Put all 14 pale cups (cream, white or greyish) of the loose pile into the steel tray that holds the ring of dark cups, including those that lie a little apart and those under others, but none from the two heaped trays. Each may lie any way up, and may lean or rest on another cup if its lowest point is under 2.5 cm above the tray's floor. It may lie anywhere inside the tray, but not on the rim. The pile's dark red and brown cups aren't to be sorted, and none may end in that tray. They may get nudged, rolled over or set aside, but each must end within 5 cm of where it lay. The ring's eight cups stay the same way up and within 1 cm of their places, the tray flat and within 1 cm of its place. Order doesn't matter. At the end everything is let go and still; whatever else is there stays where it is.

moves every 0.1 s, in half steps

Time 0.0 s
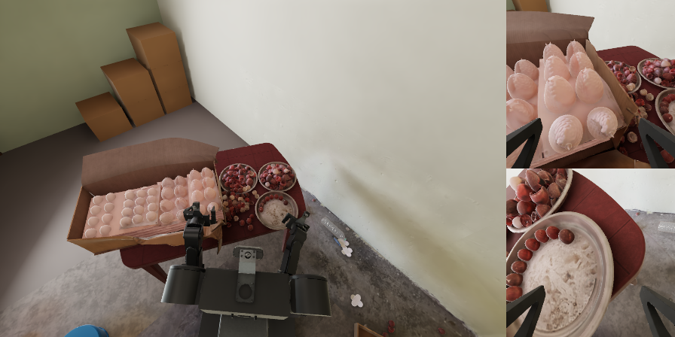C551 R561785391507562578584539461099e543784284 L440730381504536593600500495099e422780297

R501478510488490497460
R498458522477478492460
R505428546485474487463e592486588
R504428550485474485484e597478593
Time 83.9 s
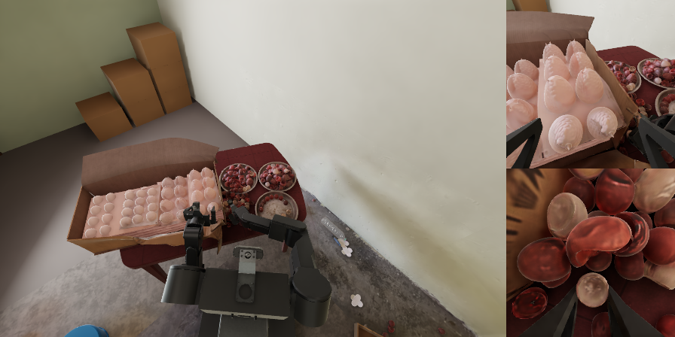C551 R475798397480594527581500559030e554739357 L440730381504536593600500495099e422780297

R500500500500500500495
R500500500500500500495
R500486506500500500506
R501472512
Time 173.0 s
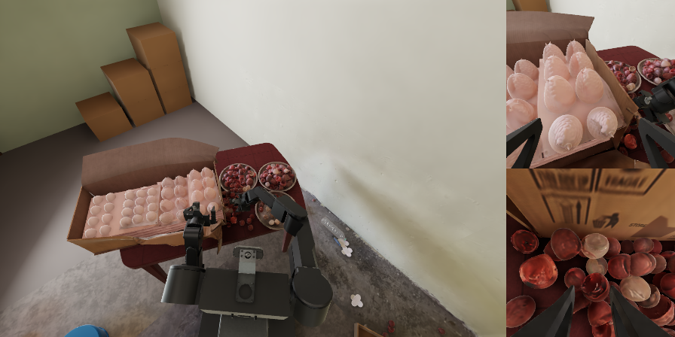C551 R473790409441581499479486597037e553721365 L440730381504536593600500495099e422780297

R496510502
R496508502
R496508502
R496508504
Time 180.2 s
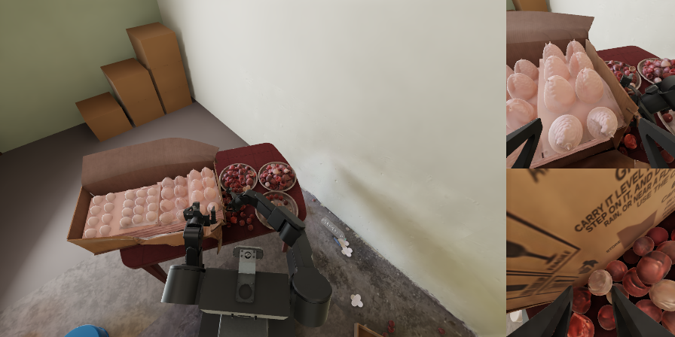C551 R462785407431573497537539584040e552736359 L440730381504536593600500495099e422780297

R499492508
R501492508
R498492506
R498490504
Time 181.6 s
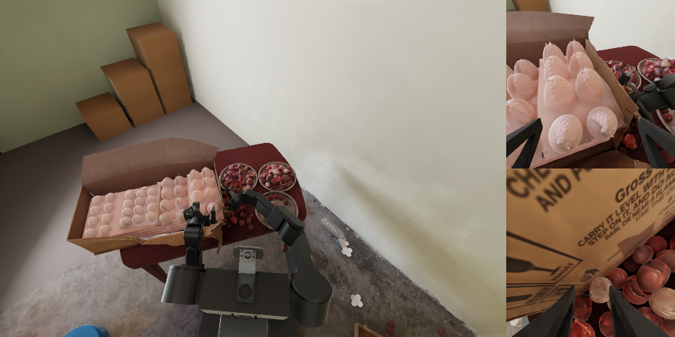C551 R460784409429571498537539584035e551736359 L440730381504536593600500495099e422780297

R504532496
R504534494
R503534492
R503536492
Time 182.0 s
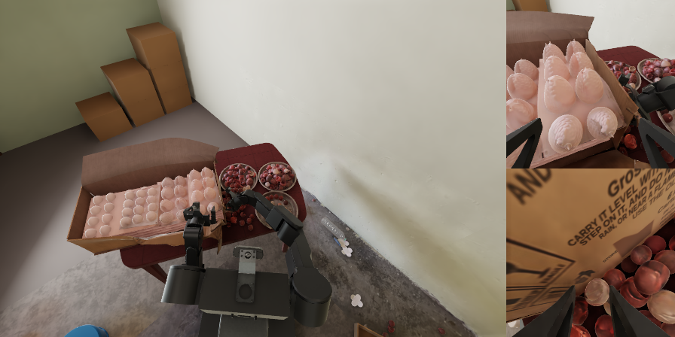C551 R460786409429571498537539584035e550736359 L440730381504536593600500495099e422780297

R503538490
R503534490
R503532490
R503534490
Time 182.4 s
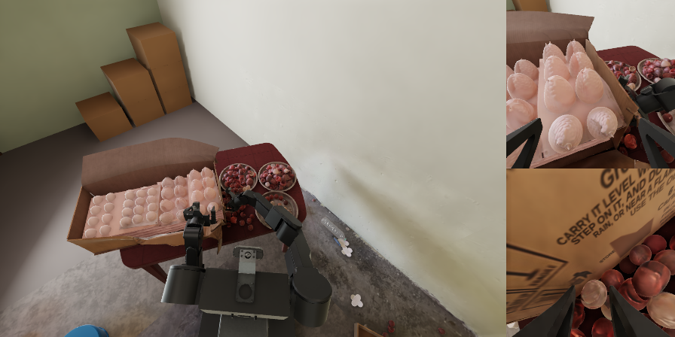C551 R460788410429571498537539584035e549736359 L440730381504536593600500495099e422780297

R501534488
R501532488
R501532488
R501534488
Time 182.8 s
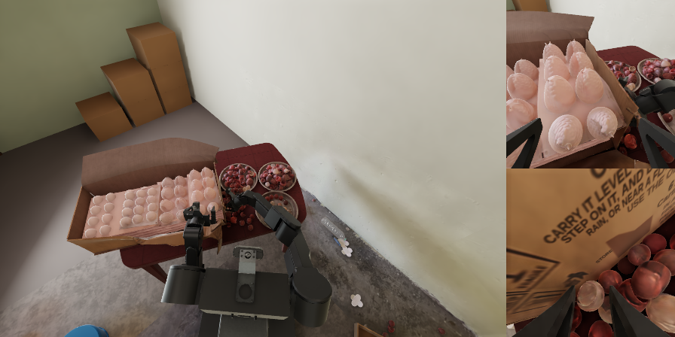C551 R460790410429571499537539584035e547736359 L440730381504536593600500495099e422780297

R501530488e492500501
R501526486e496500500
R500500500500500500500
R500500500
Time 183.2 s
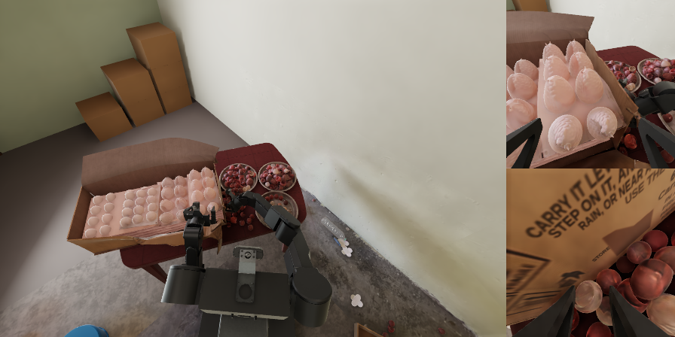C551 R460792410430571499538539584035e547735360 L440730381504536593600500495099e422780297

hold
R502504498
R501506492
R503508488
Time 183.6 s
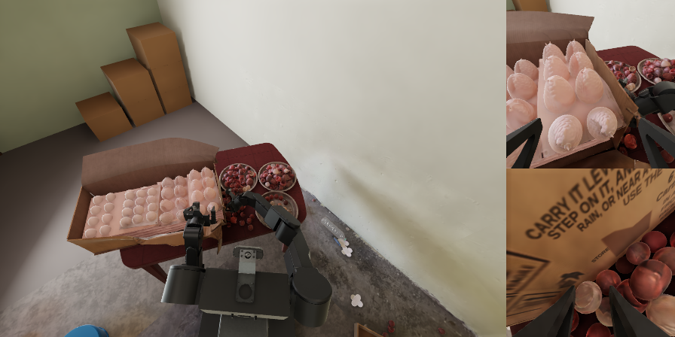C551 R460791410430571499538539584035e547735360 L440730381504536593600500495099e422780297

R507514485
R505514482
R505520480
R504524478
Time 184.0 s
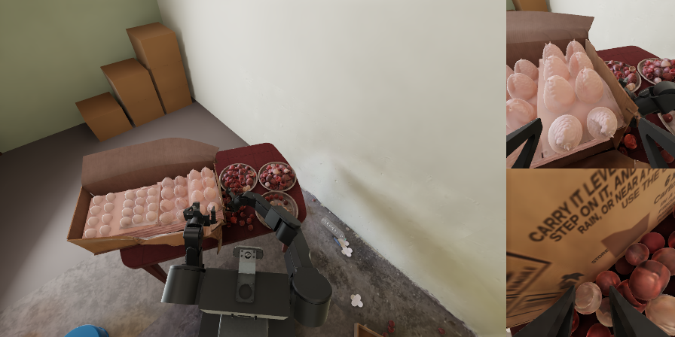C551 R460791411429571500539539584035e547735360 L440730381504536593600500495099e422780297

R504524478
R504522478
R504522478
R504524478
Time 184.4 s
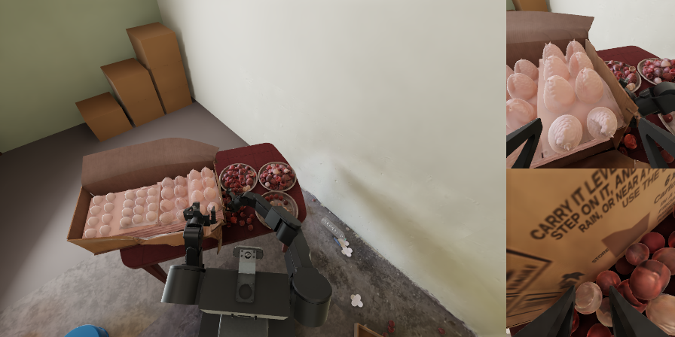C551 R460791410429570501539539584035e548735359 L440730381504536593600500495099e422780297

R503522480
R503522480
R501520482
R501514486
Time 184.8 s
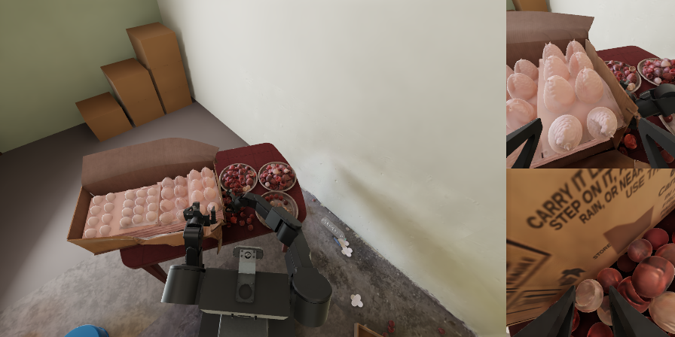C551 R460792409428570500538539584035e548736359 L440730381504536593600500495099e422780297

R500500500500500500500
R500500500
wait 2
R502502500500500500495
R502502500500500500495
R502502502500500498492
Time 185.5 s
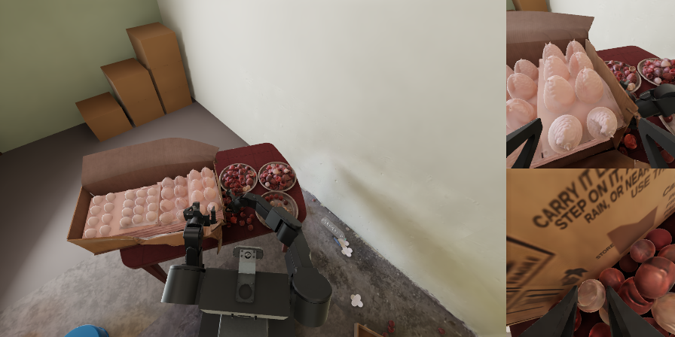C551 R460792409428570500537539584029e548736359 L440730381504536593600500495099e422780297

R502502502500502498492
R504502504500502498492
R502502502500500500492
R502500504500500500492
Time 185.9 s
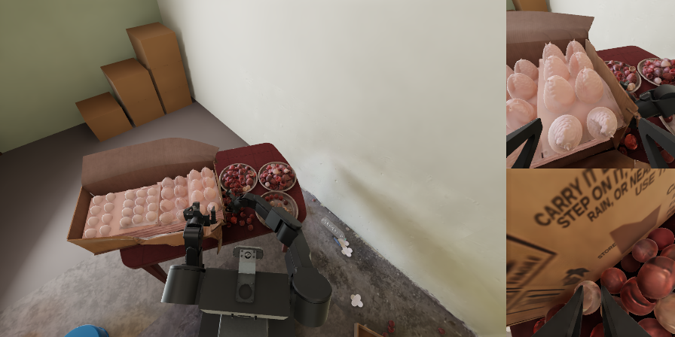C551 R460792409428570500537539584017e548736359 L440730381504536593600500495099e422780297

R504500506500502498492
R502498506500502500494
R500498504500500500495
R500498504500500500495
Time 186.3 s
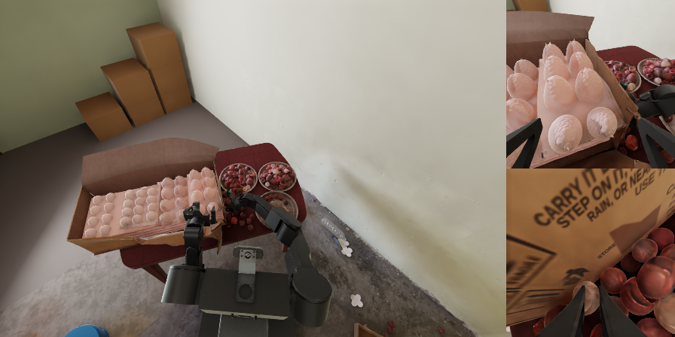C551 R460792409428570500537539584014e548736359 L440730381504536593600500495099e422780297

R507484512500502500506
R511470517
R515440513
R521414513
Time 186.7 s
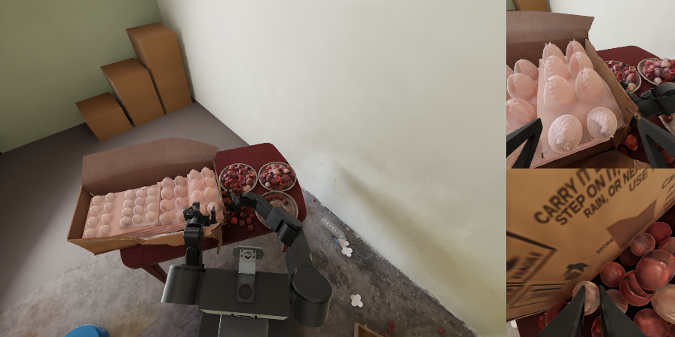C551 R462790408430572498540541582015e550736359 L440730381504536593600500495099e422780297

R515422515508498505500
R503450512508498505500
R496478504
R498484504
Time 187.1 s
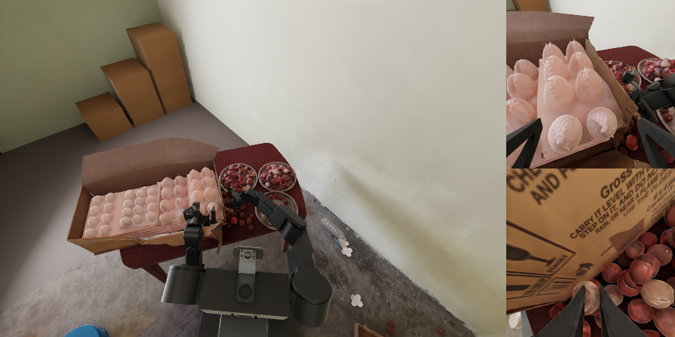C551 R463783410430571500539539584015e554734360 L440730381504536593600500495099e422780297

R500486504
R500486504
R500486504
R502490506
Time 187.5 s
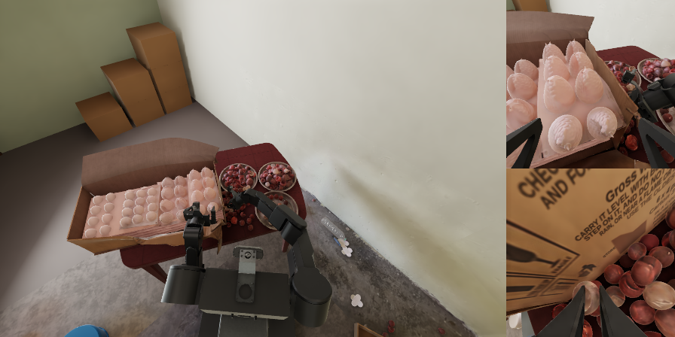C551 R463782409429570499538539584015e554734360 L440730381504536593600500495099e422780297

R504492506
R504494506
R502496504
hold
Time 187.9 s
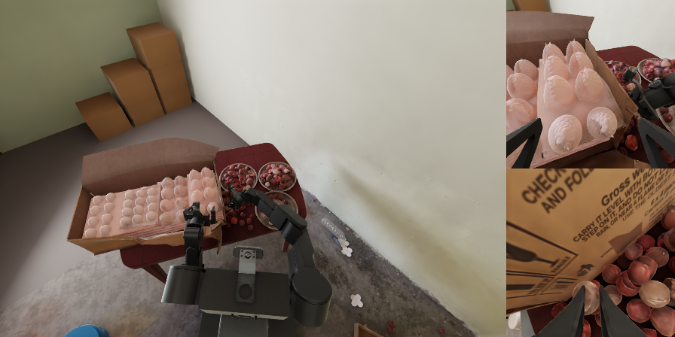C551 R463782410429570500538539584014e555734360 L440730381504536593600500495099e422780297

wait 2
R530498500499504492500
R560496500499508486500
R574492499501508486500
R572496497501510486500
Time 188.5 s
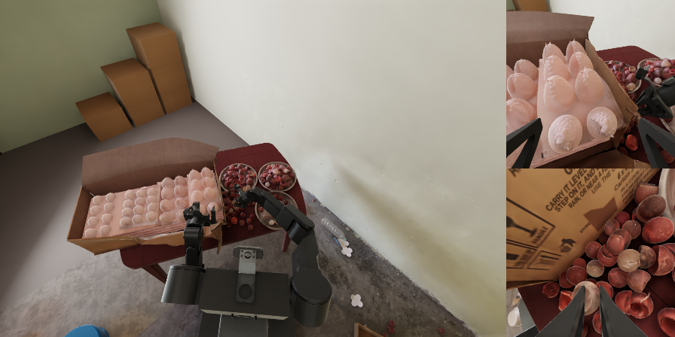C551 R476781411437577504548535580014e564733358 L440730381504536593600500495099e422780297

R562496492501508488500
R559500490501506488500
R566506493501508484500
R572510493501508484500e544510477
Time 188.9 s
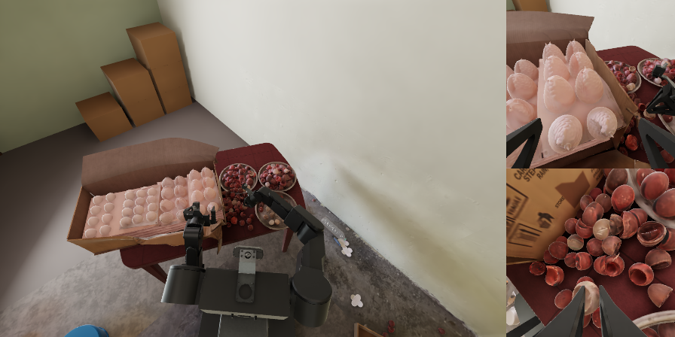C551 R490780412446583509557529577014e574732356 L440730381504536593600500495099e422780297

R570508491501506484500e542512477
R565512489499510486500
R567522483497508484500
R567524483497508484500
